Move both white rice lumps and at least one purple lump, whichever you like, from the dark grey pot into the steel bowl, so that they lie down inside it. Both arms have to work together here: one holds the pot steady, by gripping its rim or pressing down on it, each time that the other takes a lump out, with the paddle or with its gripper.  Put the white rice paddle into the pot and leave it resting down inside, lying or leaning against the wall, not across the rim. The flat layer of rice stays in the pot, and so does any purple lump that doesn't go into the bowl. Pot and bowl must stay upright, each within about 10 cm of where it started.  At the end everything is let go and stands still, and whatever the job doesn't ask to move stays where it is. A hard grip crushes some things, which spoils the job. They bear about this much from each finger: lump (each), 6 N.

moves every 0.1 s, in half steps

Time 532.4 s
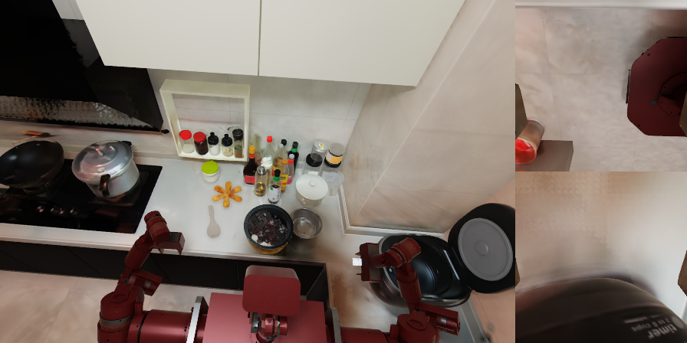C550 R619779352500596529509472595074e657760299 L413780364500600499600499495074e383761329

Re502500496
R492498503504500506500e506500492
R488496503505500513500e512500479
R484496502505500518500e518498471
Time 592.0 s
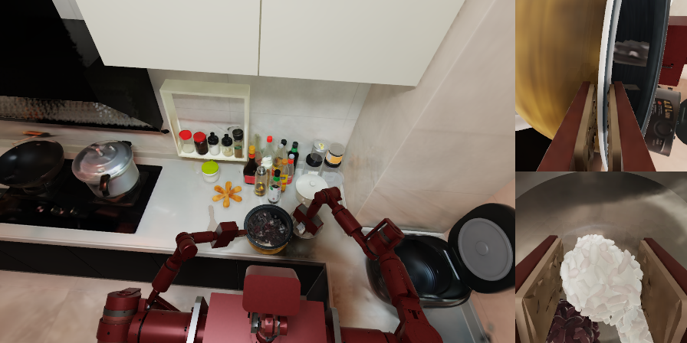C550 R565802403488599498434493575031e614724346 L496774385585542532539409515004e405780307

hold
hold
R500500500500500500516 L500500500500500500527
R500500500500500500516 L500500500500500500527
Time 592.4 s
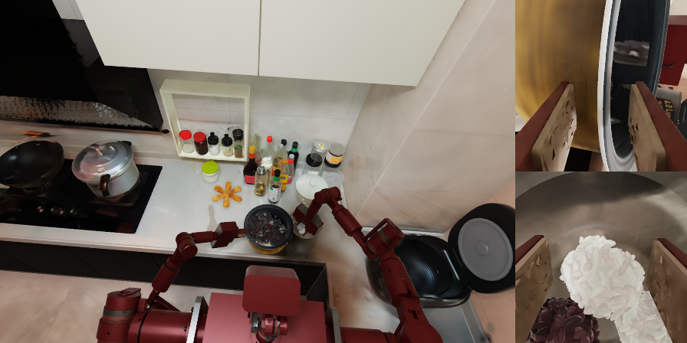C550 R565802403488599498434493575045e614724346 L496774385585542532540409514027e405780307

L500500500500500500506
hold
hold
hold
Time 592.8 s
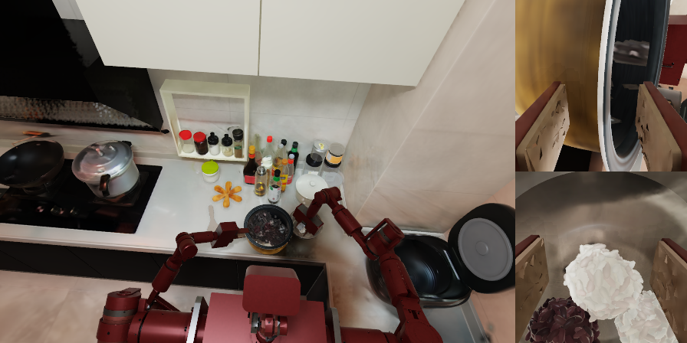C550 R565802403488599498434493575047e614723346 L496774385585542532540409514031e405780307

R500488500 L491494496500500500512
R500476500 L480490491500500500512
R500472500 L475490491
R500472500 L477490492
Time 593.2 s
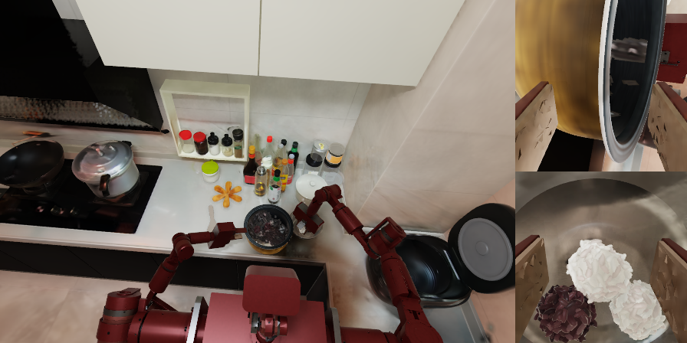C550 R565798403488599498433493574047e615722346 L492772384585542532540409514043e403780306

R500474500 L477488492
R500480500 L484492493
R503480499 L487494494500500500532
R505476498 L485492495500500500532
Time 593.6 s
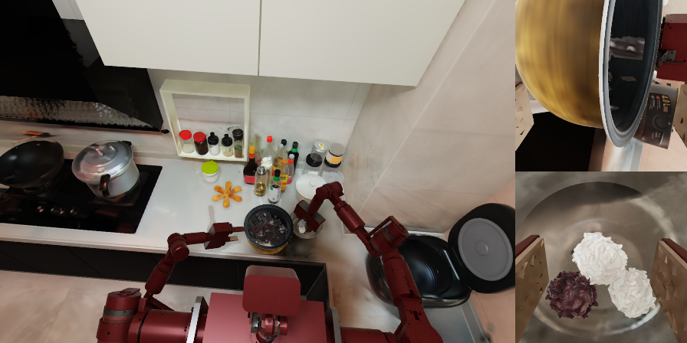C550 R566793403488599498433494574047e616719347 L488770382585542532540409514071e400780305

R505474498 L485492495500500500507
R503476497 L487492494
R503480497 L489494495
R503482497 L488494497
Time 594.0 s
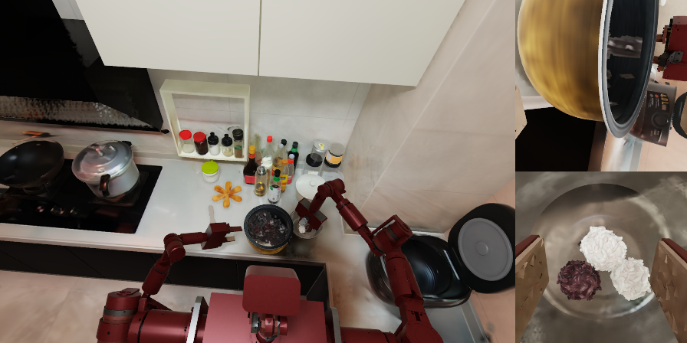C550 R566788402488599498433494574047e618717347 L486769381585542532540409514075e398779305

R503482499 L490494498
R503484499 L493496497
R503486499 L493496497
R503490499 L493496497
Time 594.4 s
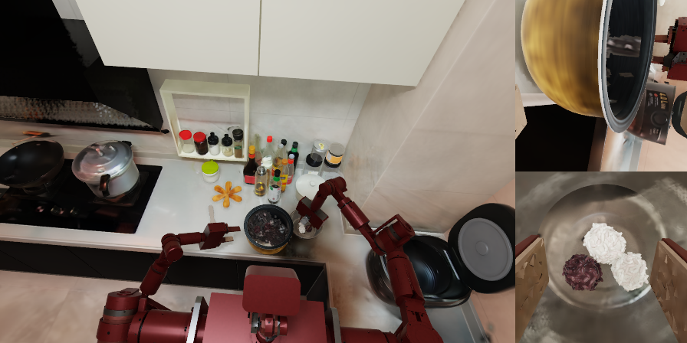C550 R567785402488599498433494574047e619716347 L484768380585542532540409514075e397779305

R504484495 L495488498
R510476493 L496480498
R510474493 L496478498
R510476493 L496478498
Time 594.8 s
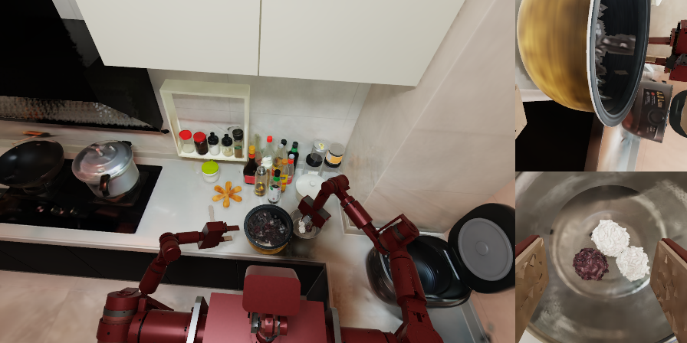C550 R569780400488599498433494574047e621714347 L483764380585542532540409514075e396779307

R505486498 L498486499
R502496501 L497496501
hold
Le510504498
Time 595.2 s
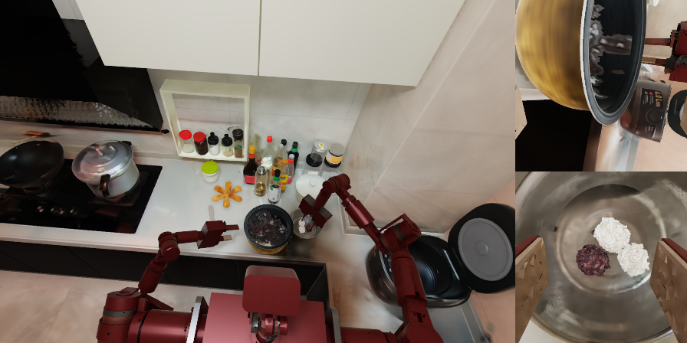C550 R569779400488599498433493574047e622714347 L482763380585542532540409514075e396778308

Le510504498
hold
hold
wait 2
L506504501499502502500e503498508
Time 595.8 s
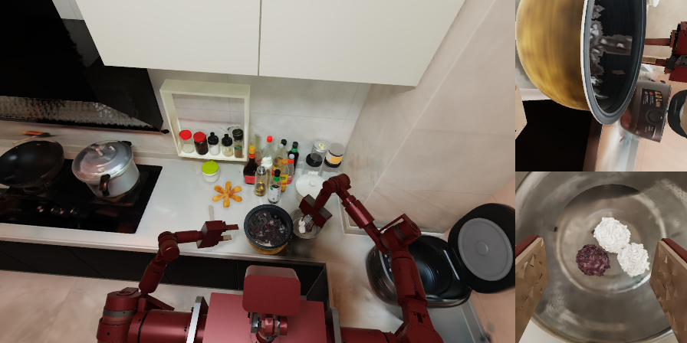C550 R569779400488599498433493574047e622714347 L482763380585542532540409514075e397778309

L521514507499510508500e504486535
L534526517496520518500e505470568
L537534525497524527500e506452595
L528536535495526535500e505436607
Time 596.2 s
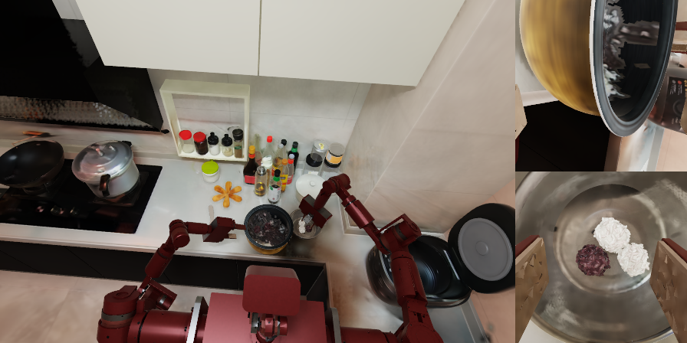C550 R569779400488599498433493574047e622714347 L490770384580557518556418510075e398770323

L510534546495524541500e508418615
L489524559496520542500e506406608
L471512566497516540500e506396599
L455496565496508538500e505400581
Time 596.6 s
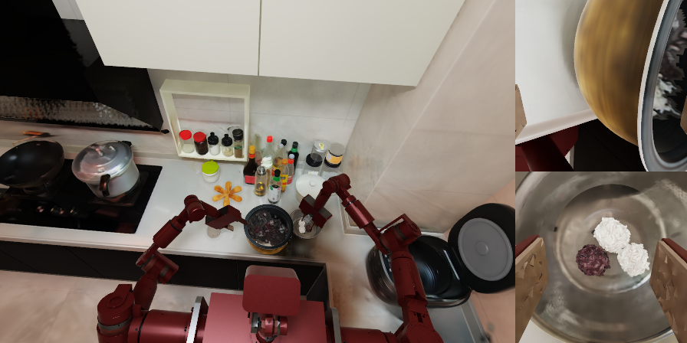C550 R569779400488599498433493574047e622714347 L486775396560580505580440504075e400751345

L451486561498502534500e506408564
L458480549500500524500e505426544
L472484529499500513500e502456525
L489494510e502484510
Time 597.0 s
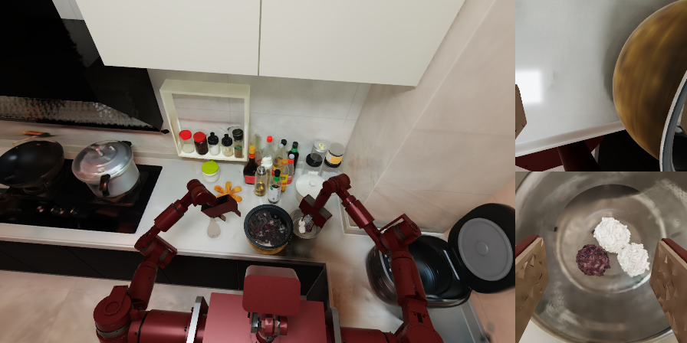C550 R569779400488599498433493574047e622714347 L478772405547588504588452504075e400738353

hold
hold
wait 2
L498508505500500504500e505494504
L488532521498496514500e513482510
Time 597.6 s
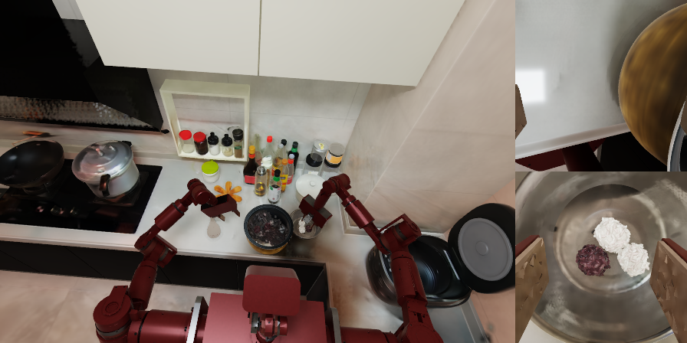C550 R569779400488599498433493574047e622714347 L477775406544590503590456505075e401736354

L472556542497492525500e523468517
L451568561501490533500e530458520
L423566575502486540500e534452522
L404548582505482542500e537450521
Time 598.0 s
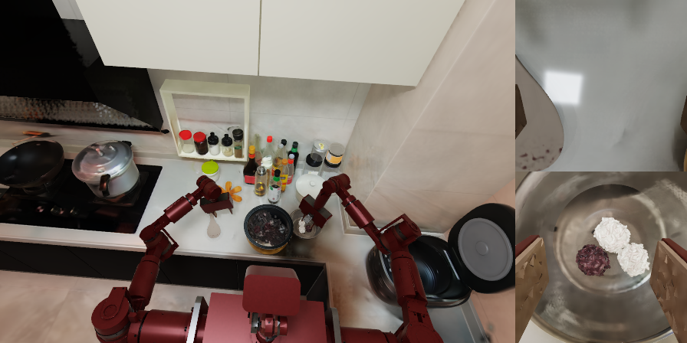C550 R569779400488599498433493574047e622714347 L463789420519598506597481514075e407727358

L398526581510482537500e532454517
L411508567511486529500e524464511
L444498541507490518500e515478507
L480496515503496508500e508490501
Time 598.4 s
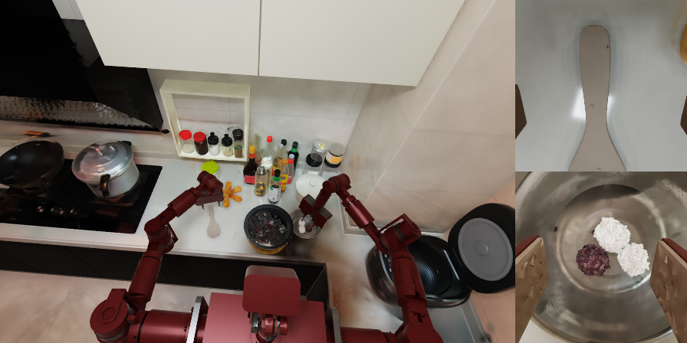C550 R569779400488599498433493574047e622714347 L448791432499599513597498522075e412721361

hold
hold
hold
hold
L498512499500500500484
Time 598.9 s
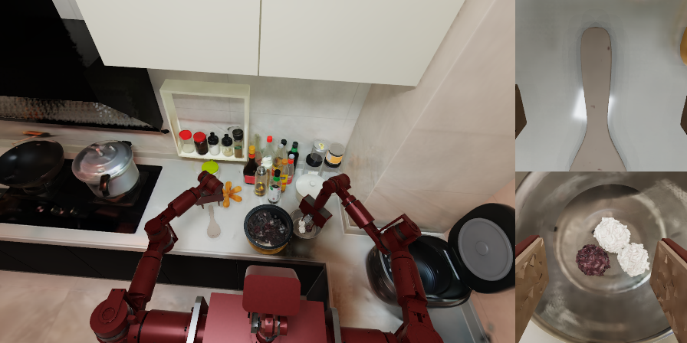C550 R569779400488599498433493574047e622714347 L448791432499599514598498522069e412721360

L496524498498500499484
L495528496498500499495
L497520497
L497520497498500499486
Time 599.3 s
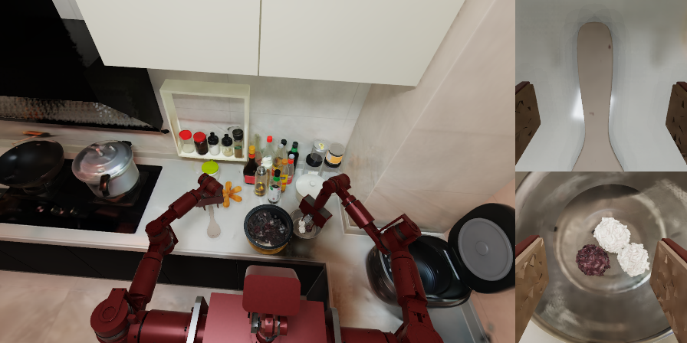C550 R569779400488599498433493574047e622714347 L447796431499599513598498522056e413723360

L497524497498500499486
L497528497
L498520499
L500520500
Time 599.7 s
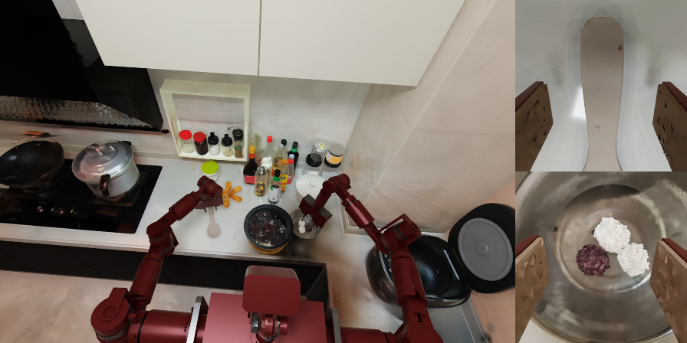C550 R569779400488599498433493574047e622714347 L447801431500599512597498522047e413725359

L501526498
L501522498
L500514500
L500510500
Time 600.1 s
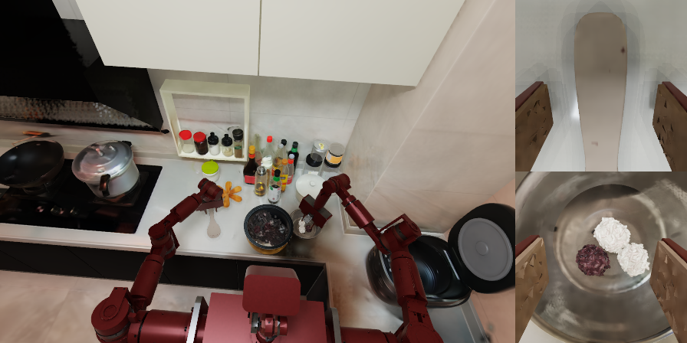C550 R569779400488599498433493574047e622714347 L447804431500599512597498522047e414727359

L500510500
L500512500
L501508498
hold
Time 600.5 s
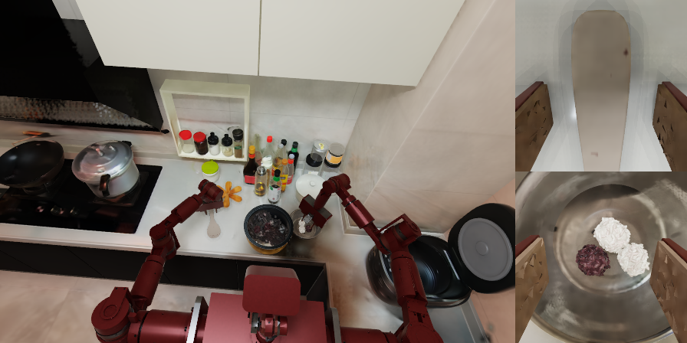C550 R569779400488599498433493574047e622714347 L447806431499599512597498522047e415727358

L500500500499498502460
L500500500499500502460
L502500501500500500477
L500500500500500500477
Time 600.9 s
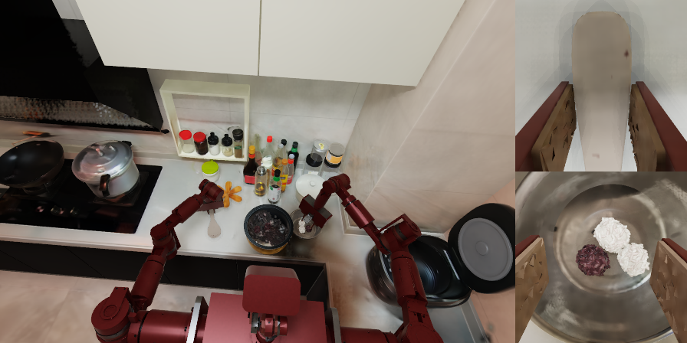C550 R569779400488599498433493574047e622714347 L447806431499599512598498522024e416727359

L500500500500500500477
L498488499
L498476499
L499472502
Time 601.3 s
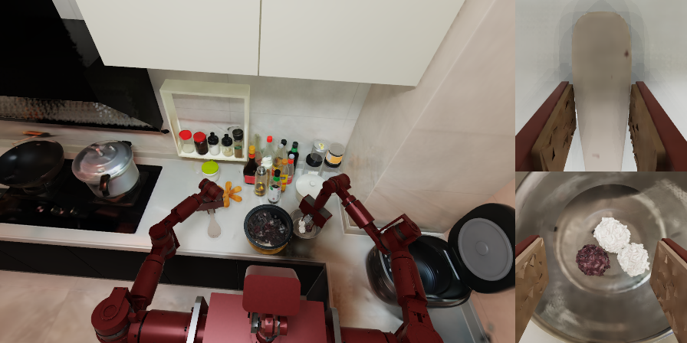C550 R569779400488599498433493574047e622714347 L447804431499599512598499522024e415726359

L499478502
L500478500
L500474500
L499472502
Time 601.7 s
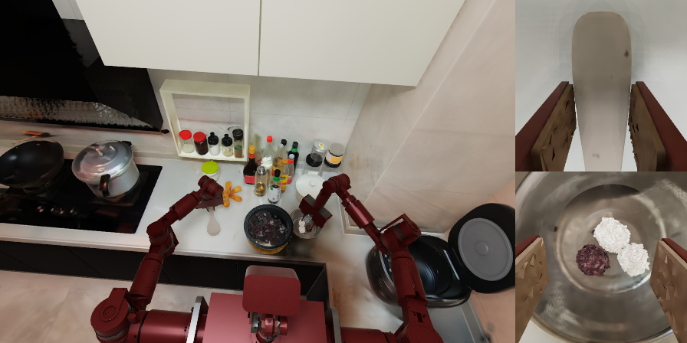C550 R569779400488599498433493574047e622714347 L447798431499599512598499522024e413724360

L500472500
L500484500
L499496502
hold
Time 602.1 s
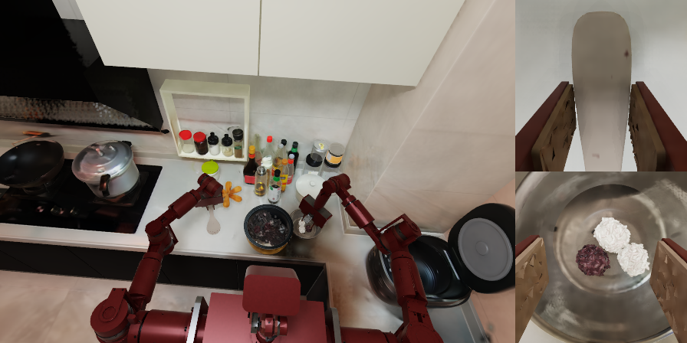C550 R569779400488599498433493574047e622714347 L447795431499599512598499522024e414721360

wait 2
L543464502504506502490e520484505
L645370495519520506490e569444511
L738274468538532513490e615402508
L652350474526522510490e578434502
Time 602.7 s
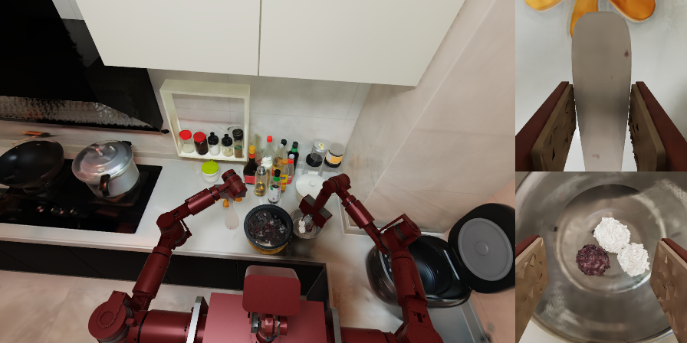C550 R569779400488599498433493574047e622714347 L478766427496596528600502508024e428709361

L646346449533522510490e582430488
L677298413547524512490e605408477
L643342415540522509490e584428474
L550440466516508503490e532472488
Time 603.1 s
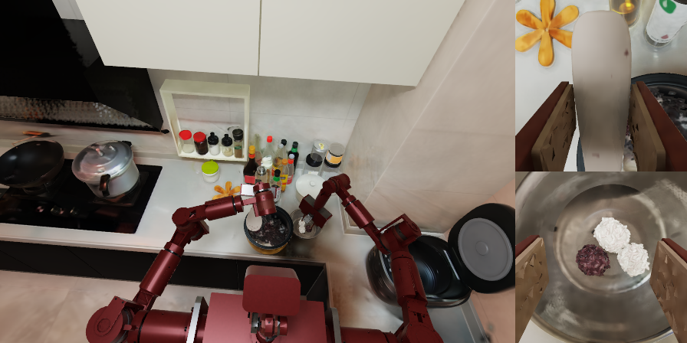C550 R569779400488599498433493574047e622714347 L506735413496585552600508496024e444696358

L509490495
hold
hold
hold
L505514504504500500490e502510501
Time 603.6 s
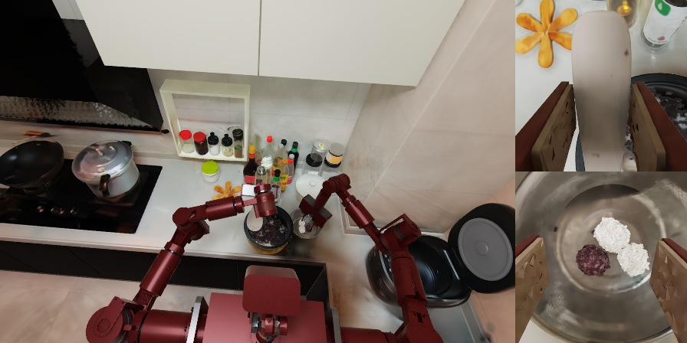C550 R569779400488599498433493574047e622714347 L507735413496585553600508495024e444697357

L517550510512498499490e503540499
L533592508520498496490e506572496
L552616497524504491490e503594493
L563622476521510487490e502598486
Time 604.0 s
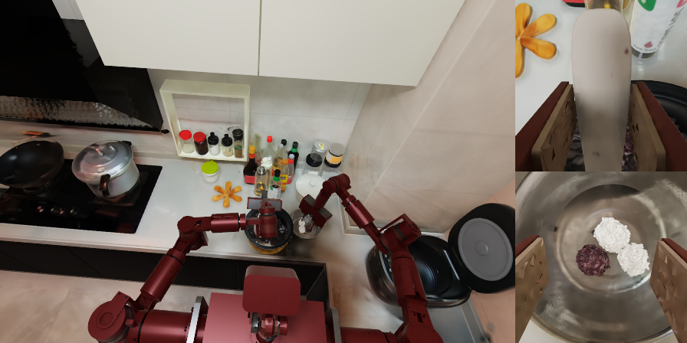C550 R569779400488599498433493574047e622714347 L515755413501576565600503496024e445711356

L560608459515512487490e503584484
L539566467508510493490e501552487
L515528487e501522494
L503504497
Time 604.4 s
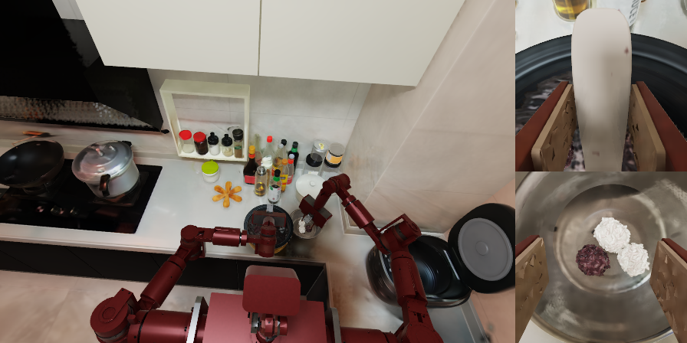C550 R569779400488599498433493574047e622714347 L522767408508572569599498490024e445721354

hold
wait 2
L500512500
L502524501
L502528501
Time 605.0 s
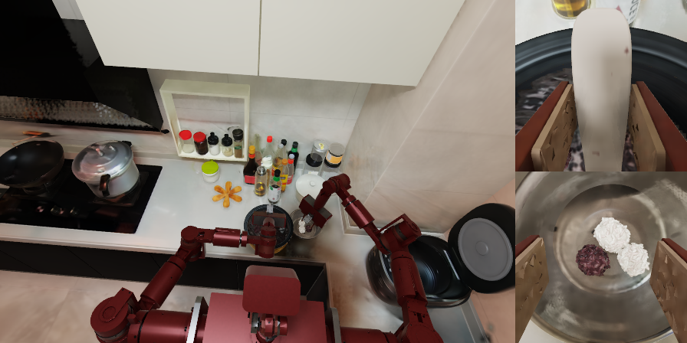C550 R569779400488599498433493574047e622714347 L523769408508572569599498490024e445722354

L502522501
L502522501
L502526501500502500490e495500502
L502528501e494498504
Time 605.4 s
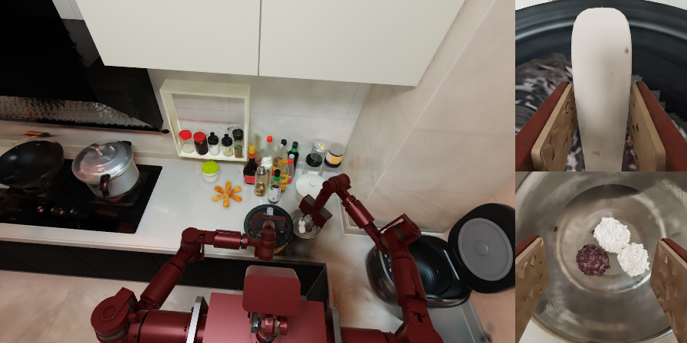C550 R569779400488599498433493574047e622714347 L523775408509572569599498489024e445724353

L499522502
L500522500
L499526502
L500518500
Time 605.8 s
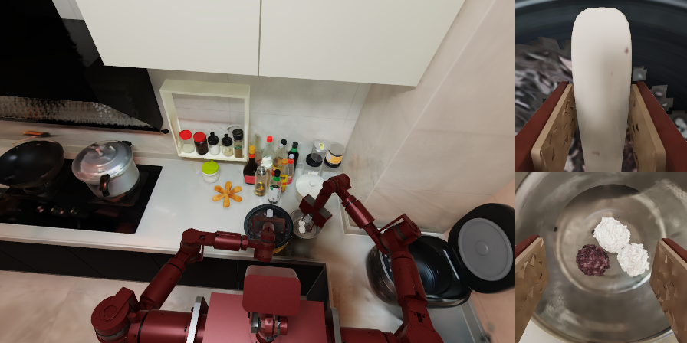C550 R569779400488599498433493574047e622714347 L523780409509572569599498489024e445725353

L502512501496500500490
L500510504494500499490
L500512504494500499490e500488504
L500512504493500501490e503486503
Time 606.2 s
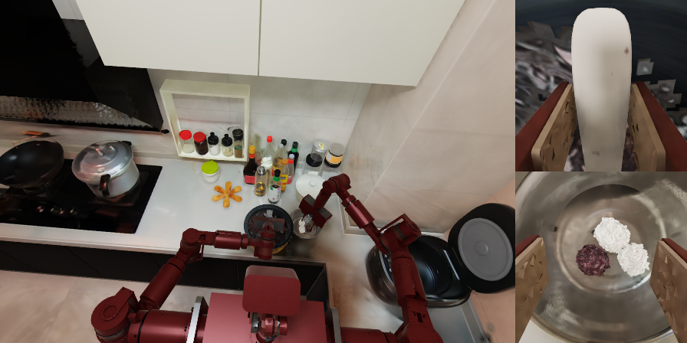C550 R569779400488599498433493574047e622714347 L523783410508575566599498490024e446725353

L500510504493500501490
L502512505491500500490
L501508503496500500519
L500500500500500500519
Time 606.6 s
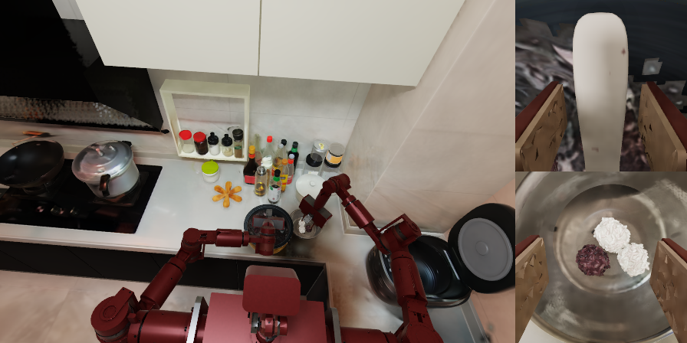C550 R569779400488599498433493574047e622714347 L523784411508578562599498490038e446724353

L500500500500500500509
hold
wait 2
L499490493
L499480487
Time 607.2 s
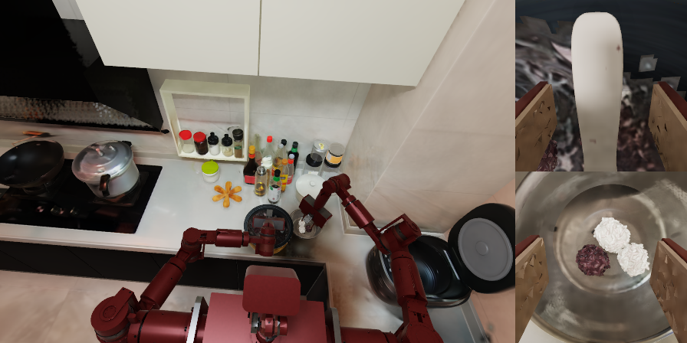C550 R569779400488599498433493574047e622713347 L523783409508578562599498489043e446724353

L498478486
L498476486
L498478486e494478508
L499478488e496474509
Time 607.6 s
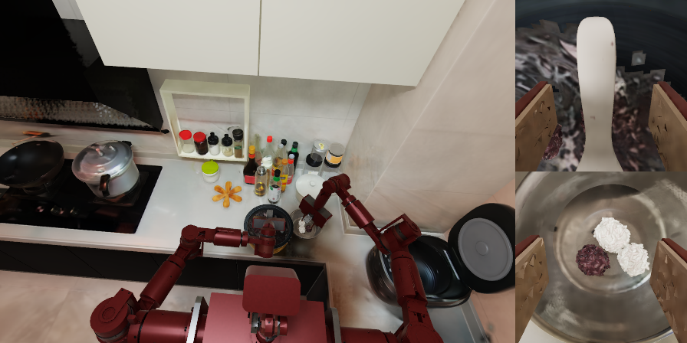C550 R569779400488599498433493574047e622713347 L523778406508578562599498489043e445720354

L499474493
L499472493
L499474493
L498474495
